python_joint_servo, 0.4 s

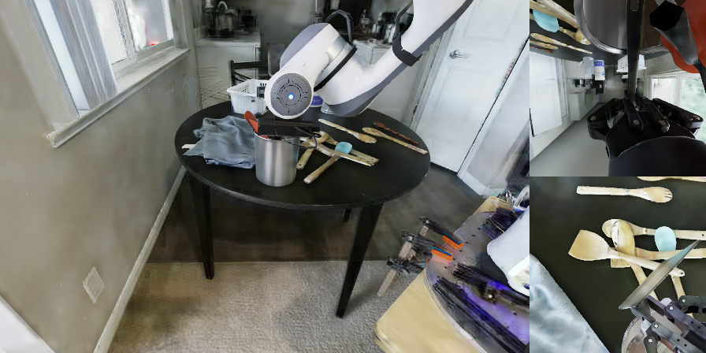R joints 79 28 -53 -122 -83 132 141, 640 154 248, 76 -60 -26, 62 78 2, 18. Camera 68 655 456, 65 -52 -55, -61 -79 2
arm.servo_j([1.387, 0.483, -0.917, -2.126, -1.446, 2.296, 2.467])
arm.gripper.move(0.018)

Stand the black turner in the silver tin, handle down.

arm.servo_j([1.356, 0.528, -0.877, -2.137, -1.447, 2.351, 2.503])
arm.gripper.move(0.000)
